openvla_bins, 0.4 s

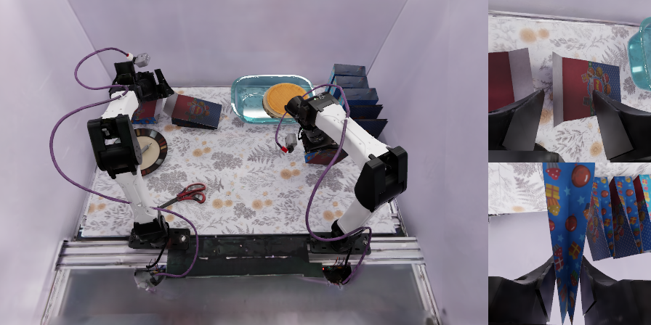R 296 -65 895, 43 30 85, -10 -92 37, 27. L -310 -274 1047, 31 -42 85, 92 -7 -37, 66. Camera 942, 1 -49 -87

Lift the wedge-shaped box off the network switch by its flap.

158 126 141 121 150 124 0 130 128 128 129 128 128 182
